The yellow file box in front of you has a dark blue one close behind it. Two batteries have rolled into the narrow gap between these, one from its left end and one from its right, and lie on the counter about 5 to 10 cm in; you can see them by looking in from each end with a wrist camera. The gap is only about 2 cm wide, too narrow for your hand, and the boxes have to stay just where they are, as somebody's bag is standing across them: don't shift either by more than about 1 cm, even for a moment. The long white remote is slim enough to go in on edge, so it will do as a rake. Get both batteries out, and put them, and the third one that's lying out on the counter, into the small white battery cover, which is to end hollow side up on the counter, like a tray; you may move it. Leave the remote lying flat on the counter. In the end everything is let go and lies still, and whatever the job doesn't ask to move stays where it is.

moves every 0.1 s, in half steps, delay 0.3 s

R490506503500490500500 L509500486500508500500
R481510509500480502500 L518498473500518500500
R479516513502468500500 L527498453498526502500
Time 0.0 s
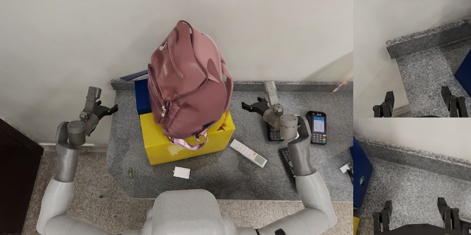C564 R588737388475560576595500532072e629723267 L427737385520558579597501476072e394726261

R473518513502460500500e515450515 L533500440496532504500e457426450
R473522509500458500500e507460526 L540498430496538504500e459414446
R475520511502456500500 L536498424496540506500
R473518509502454500500 L534498430496536504500
R471516508500454502500 L530500436496530504500
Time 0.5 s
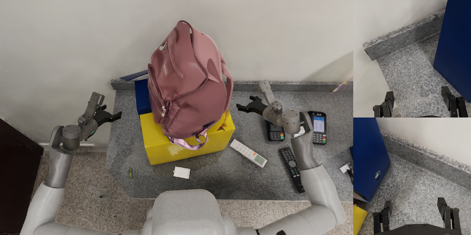C564 R579742390449559563578500563072e630716272 L437736372542559569586500448072e388714252

R473510509500458500500 L523502451496522502500
R478508507500462500500 L518500463496518502500
R482504505500472500500 L509500482498510502500
R488502505500482500500 L502500496
R492498504502490500500
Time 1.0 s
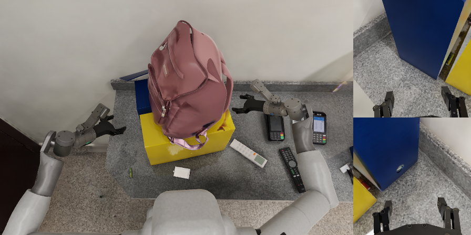C564 R573746390430559540550501587072e626714282 L443735359555561557572499431072e384703246

R498498504
hold
hold
hold
hold
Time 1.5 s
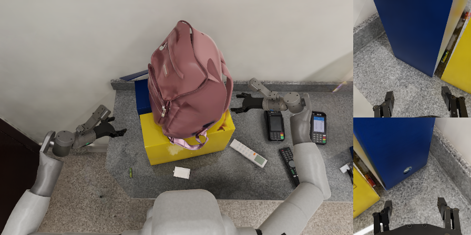C564 R572746391427559534542500591072e623713286 L443735359555562556572500430072e385705249

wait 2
R513504479 L513486511498502506500
R526508459498500498500 L529472522493506514500
R548514433496502496494 L542452530493512520500
R557516415496502496494 L540444532491516526500
R566522399496504494500 L529454522492520532462
R562522393498506494500e558442389 L514468509492522536462
R560524389496506492500e548420386 L500480492496522538473
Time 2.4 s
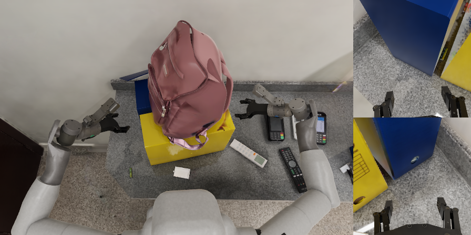C564 R579748379427560534543501591068e629709276 L449731362548574546566505425072e388708261

R562530385494506492500 L495482482500520540492e503422516
R558530385494508492500 L498496464502522540500e496432496
R559532381492510492500 L497506450506524540500
R557532381492512494500 L510520436504528536500
R559534383492514494500 L520526427502532532500
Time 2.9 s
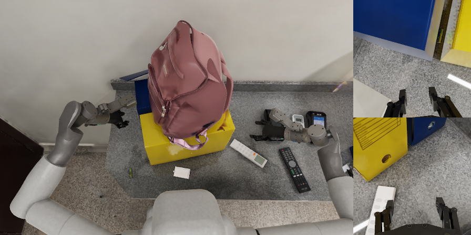C564 R594752353432563538548499588067e639692251 L450726359527589536545521413035e391694273

R554534395494514494500 L526528425503538524500
R549530409494514494500 L528526425501542518500
R536522430496510496500 L530528430497544512500
R525514449496508498500 L532530434494546508500
R511508475 L525542443490544503500
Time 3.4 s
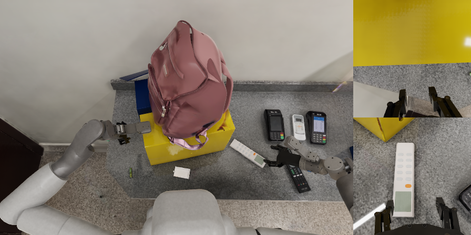C564 R608758327440567543558499582067e637669236 L455733342515593533510532406035e389688268

R505504490 L521550449488542503500
L512564459484540501500e496500492
L506574462480540497500e500500498
L488572471476536495500
Re503510490 L480570471474536493500
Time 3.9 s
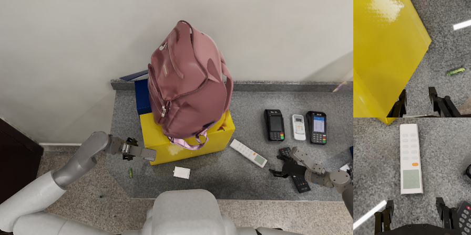C564 R611760321442568544561500580067e634664232 L462746327523596514466521408035e388688265

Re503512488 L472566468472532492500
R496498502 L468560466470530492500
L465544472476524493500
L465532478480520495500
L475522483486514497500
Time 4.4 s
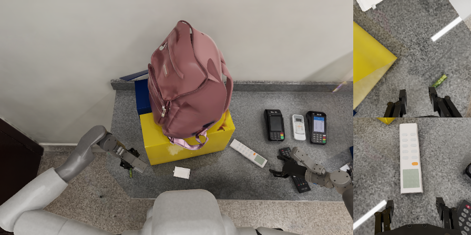C564 R611760321442568544561500579067e634664231 L457761318529594484439505421035e388687266

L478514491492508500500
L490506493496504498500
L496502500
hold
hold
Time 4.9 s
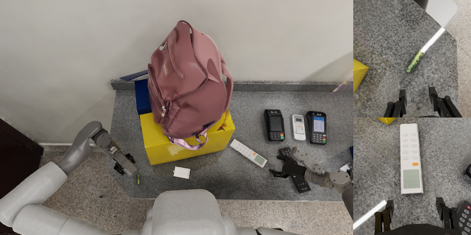C564 R611760321442568544561500579067e634665231 L452766315530591472432500427035e389683268

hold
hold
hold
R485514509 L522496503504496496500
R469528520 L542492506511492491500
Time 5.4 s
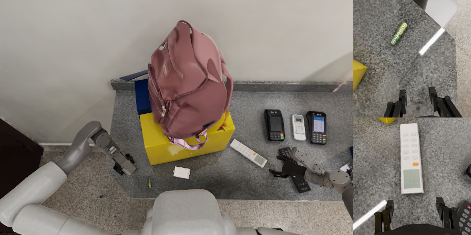C564 R611760321442568544561500579067e635665231 L452766315530591472432500427035e389683268

R461540524 L559492487509488486504
R465548522 L566494470505486486500e491498477
R475542515 L559496449491490489500e498492494
R488534507 L546496436478496495500
R500520504500502500460 L532508458480500497500
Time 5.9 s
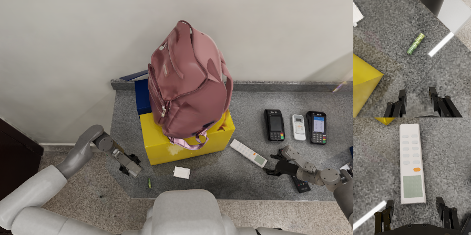C564 R603769325442568544560500580067e637670235 L464764312541589479440509421038e389683267

R502508502500502500460 L525518477484500499500
R504502500500502500460 L513514491490500499500
R504502498500500500460 L502506496
R504502498500500500460
R504502500500500498460
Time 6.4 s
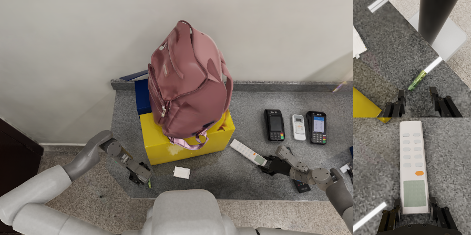C564 R602772326442568545561500579045e638673237 L471766305543585469440500420038e390682269

R504480504504500498490
R504458506508496496490
R505436520521488491490
R506430534533484486490
R508438540539482484490
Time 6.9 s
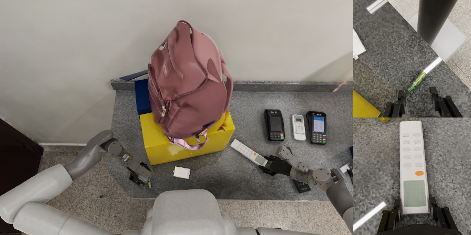C564 R603769326442568545560498580045e638672236 L471766305543585468440500420038e390682270

R506446540541478484490
R508456542541478482490
R507462546541480482490
R503468546539478482490
R503470546539478480490
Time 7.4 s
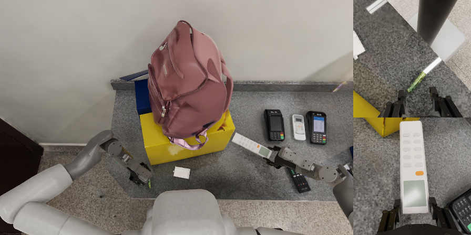C564 R605756334443560556542464583045e637670234 L471766305543585468440500420038e390682270

R503470550539476480490
R501472550537476482490
R497472554537476482490
R495470554537476480490
R493468556537476478490
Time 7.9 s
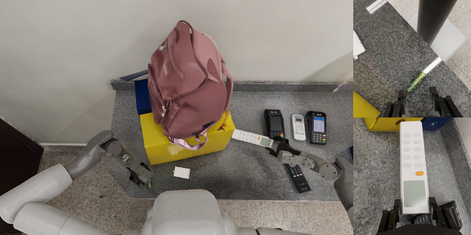C564 R606751346440550562513429570045e639677237 L471766305543585468440500420038e390682270

R493468556535476478490
R491468558535474478490
R491468560535474478490
R487466561533476478490
R484464563533476476490
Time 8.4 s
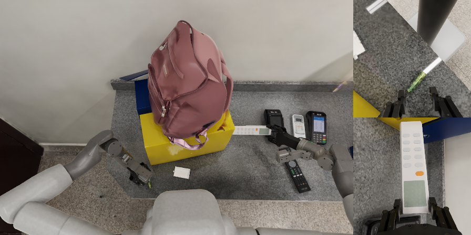C564 R605747358436545562484413547045e640686244 L471766305543585468440500420038e390682270

R480462563533476476490
R476462565531476476490
R467464562529474476490
R458464564529474476490
R457470556525476477490
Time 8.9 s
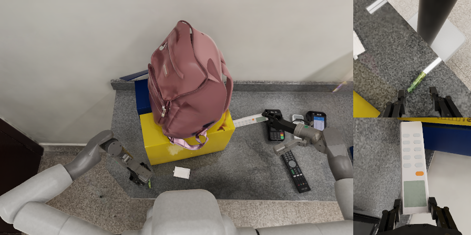C564 R600741374433545559453413513045e639697258 L471766305543585468440500420038e390682270

R457476546521480481490
R468482532515486487490
R477486523510490493490
R489488513506496496490
R496490506e500490504
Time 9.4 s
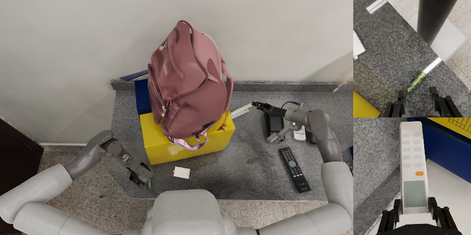C564 R591738385431548554437423488045e635702269 L471766305543585468440500420038e390682270

R500492502
R502494500
R502494500
R502494500
R502496500
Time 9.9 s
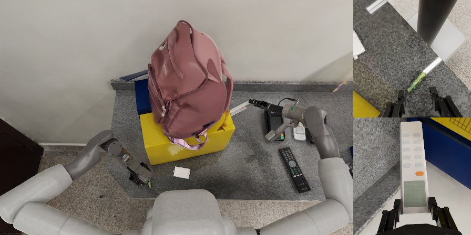C564 R590738386431548554437424486045e635702271 L471766305543585468440500420038e390682270

hold
hold
hold
hold
hold
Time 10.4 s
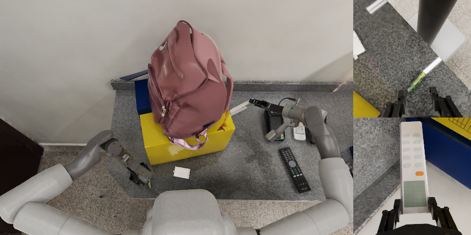C564 R590737386431547555437424486045e635702271 L471766305543585468440500420038e390682270

hold
R496502502
R490504505498498500490
R488504505
R486502501
R486502499
R486502499
R488506497
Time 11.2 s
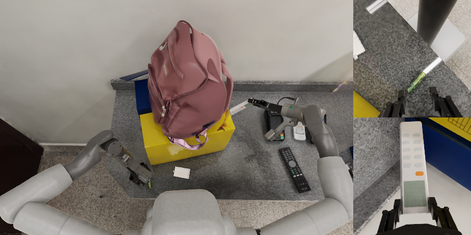C564 R589737386430548554437424486045e634703272 L471766305543585468440500420038e390682270

R486506497
R488506495
R488504495500500502490e502490498
R486506497e502490498
R488504497
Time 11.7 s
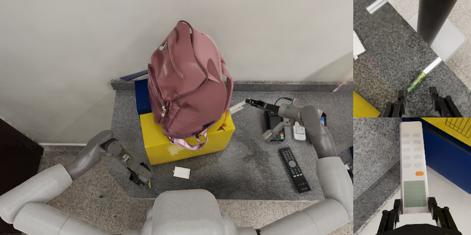C564 R585738386430547554437423486045e634702272 L471766305543585468440500420038e390682270

R492500500
hold
hold
hold
R474508497498500506490 L510510493
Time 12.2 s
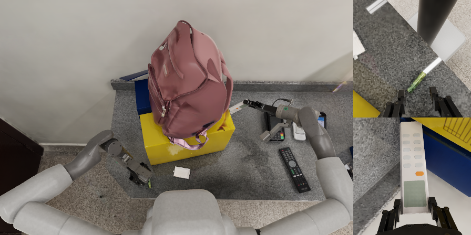C564 R584738385430547554438423486045e635702271 L471766305543585468440500420038e391682270

R452518491497500510490 L521518483
R435528482497498512490 L519524481
R427528480495498512490 L513524485
R425522480496498508490 L507522490
R423516480498498506490 L502520494
R433514482 L500514496
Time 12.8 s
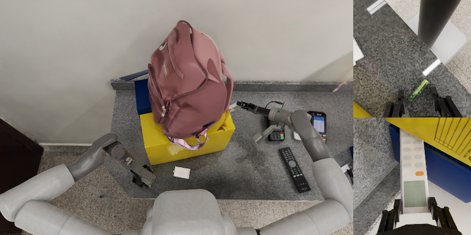C564 R573741383427542554444418488045e635703271 L474770302543585469441500420038e391683271

R445518483 L500510498
R468524490 L500506500500498500491
R486530495 L500506500500498500491
R508520500500500496490 L500506500500500502464
R520508505500500492490 L498508500500500502469
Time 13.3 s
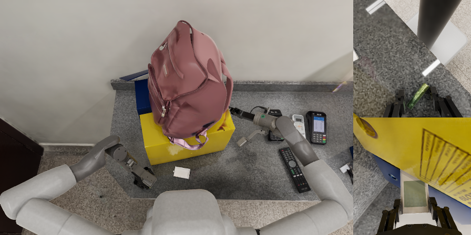C564 R559745380425540553446417488045e634705271 L475772302543584468440500420036e391683273

R534498508500500492490 L498508500500500500482
R547498511500502492490 L500506500500500500490
R557500513500502494490 L502484498500498500490
R561500515 L504462496500496500491
R565500518500502496490 L536448498506486498491
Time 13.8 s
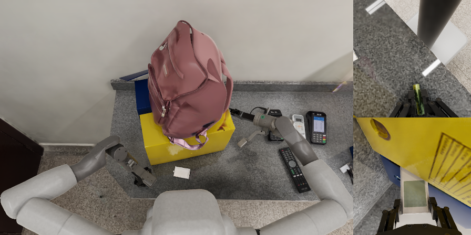C564 R565746381427543552443419487045e634705271 L475773301543584468440500420010e391683272

R565500518502502494490 L564448502508476496491
R559500515 L592472509514468495491
R555500513 L605496522520462497491
R547502513 L597502519522474505491
R541502512 L585498523524486509491e548500577
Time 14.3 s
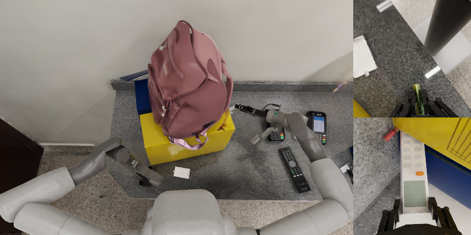C564 R580746385428545553440421486045e634704272 L489764304551585485460508408010e393682275

R537494512498500504490 L565498524520492509491e544504567
R537486510495502512490 L549500517512496505491
R534486510495502516490 L524500509506500502491
R530492508497500516490 L506500504
R518496507497500510490
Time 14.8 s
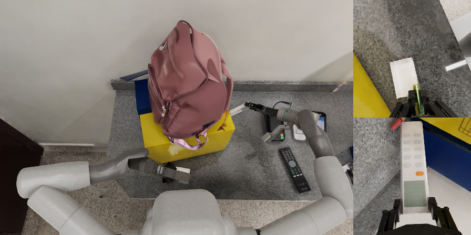C564 R590744387426542552444418488045e633704274 L506764310547588505471520406010e400681286

R506502504
hold
hold
hold
hold
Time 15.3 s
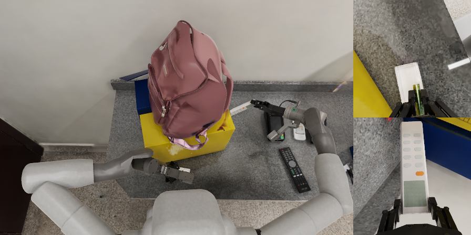C564 R593743388424539552449415489045e632704275 L506764310546588505471521407010e401682287

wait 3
R516490493498502502490 L504502500500498494491
R531482486496504504490 L506502500499498488491
R543486448488510505490 L510504497497496478491
R541496412480514507490 L512504499498496472491
R539512382470514504490 L514510495496496470491
R535520376466516502490 L516512497496494468491
R531524376462516502490 L516520499495494476491
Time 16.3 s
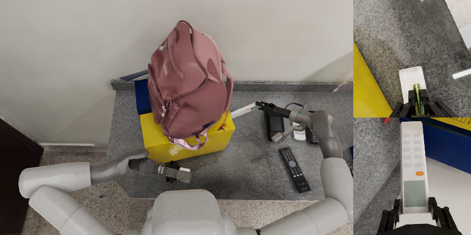C564 R599741378425539553453412500045e635700267 L509764311558581506476524406010e398685284

R527524377458516502490 L516526499497496486491
R514524387456516502490 L514526499498498494491
R504524398454516501490 L510524497
R487526417454514501490 L504514498
R474524430456512504490 L502504498
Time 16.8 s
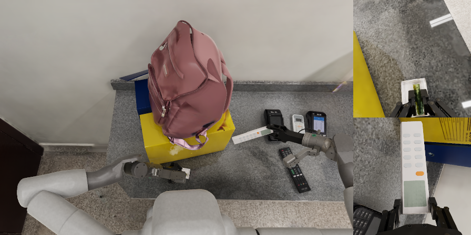C564 R606745349431555548460417538045e640687245 L513769311572570506483526405010e395692280

R465524442456510506490 L500500500500500500514
R463528448454510505490 L500500500500500500507
R460528454454510505490 L500500500500500500505
R458528456454510505490
R456526458456510506490 L496478500498500498500
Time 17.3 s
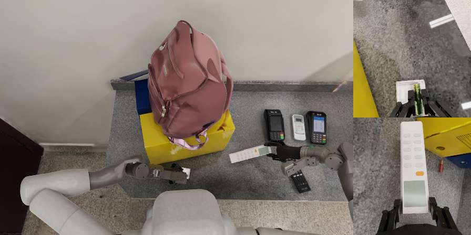C564 R599752330433569527471442576045e640681239 L513770311572569506483526405017e396692281

R456526458456508506490 L494458500
R456526460456508506490 L512452499493494486500
R458526462456510508490 L533462492483492473500
R464522466462508508490 L559486487475482473540
R470518470466506506490 L579506490473474476540
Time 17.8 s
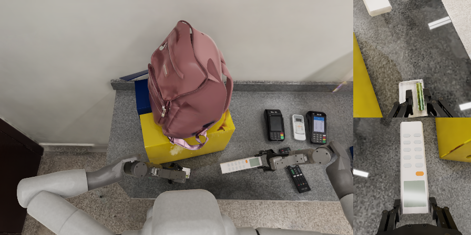C564 R590758320431573506481474595045e640683242 L514764310574567505486523404017e396693281

R479514481476504503490 L591504487476478495535e552544567
R485510487484502501490 L590494495479480513516e576532582
R494504494492502502490 L572474500487486515506
L548470499493492514500
L522480503498496508500
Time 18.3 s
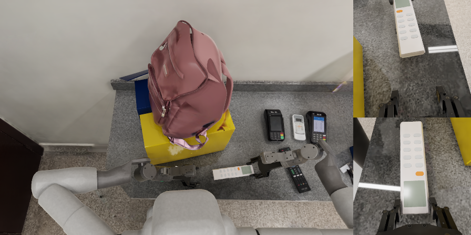C564 R583763314428569490487500599045e641688246 L534763308578562508509501400062e403699290

L510488505
L502498504
L502496502
L500496502
L500496502
